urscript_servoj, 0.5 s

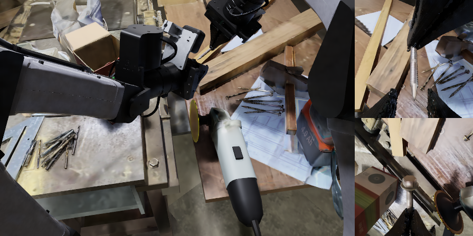R joints 20 130 133 -76 -20 56, 446 2 181, 14 42 -90, -51 -75 -43, 4. L joints -21 90 41 26 13 4, 404 34 152, 75 -53 -39, -57 -82 3, 31. Camera -83 0 567, 63 12 -77, 11 -99 -6
servoj([0.3526, 2.2650, 2.3166, -1.3225, -0.3552, 0.9734]) # right
rq_move(244) # right
servoj([-0.3587, 1.5722, 0.7217, 0.4505, 0.2213, 0.0743]) # left
rq_move(172) # left

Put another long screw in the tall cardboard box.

servoj([0.3532, 2.2851, 2.3351, -1.3343, -0.3524, 0.9719]) # right
rq_move(255) # right
servoj([-0.3619, 1.5575, 0.7218, 0.4897, 0.2136, 0.0725]) # left
rq_move(169) # left
